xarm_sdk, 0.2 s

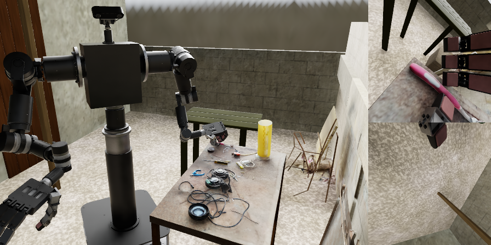R 624 -490 145, 77 13 -62, 14 -99 -4, 117, tips -37 84 167, 68 210 227, 66 239 203, 65 257 170. L 15 790 25, 62 51 -61, 57 -81 -10, 26, tips -18 -100 156, -33 -124 143, -40 -145 120, -38 -163 93. Base. Camera 1668 -322 906, -85 41 -34, 44 90 0
right.set_servo_cartesian([624.5, -490.1, 144.9, -176.4, -51.4, 5.2])
right.set_gripper_position(850)
right.move_thumb(-37.4, 84.3, 167.0)
right.move_index(68.2, 210.4, 226.9)
right.move_middle(66.0, 238.8, 202.6)
right.move_ring(64.5, 257.3, 169.9)
left.set_servo_cartesian([15.0, 789.7, 25.4, -170.7, -52.2, 27.7])
left.set_gripper_position(183)
left.move_thumb(-17.5, -99.9, 155.6)
left.move_index(-33.0, -124.0, 143.0)
left.move_middle(-39.6, -144.7, 119.9)
left.move_ring(-38.3, -162.6, 93.4)
base.move(0.0, 0.0, 0.0)

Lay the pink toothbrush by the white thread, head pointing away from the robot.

right.set_servo_cartesian([624.3, -490.3, 145.0, -176.4, -51.4, 5.2])
right.move_thumb(-37.4, 84.5, 166.8)
right.move_index(67.9, 210.3, 226.9)
right.move_ring(63.6, 257.1, 169.8)
left.set_servo_cartesian([15.1, 789.2, 25.4, -170.7, -52.2, 27.7])
left.set_gripper_position(247)
left.move_thumb(-18.1, -99.7, 156.0)
left.move_index(-31.3, -128.3, 146.5)
left.move_middle(-38.0, -153.9, 126.9)
left.move_ring(-36.8, -171.7, 99.9)
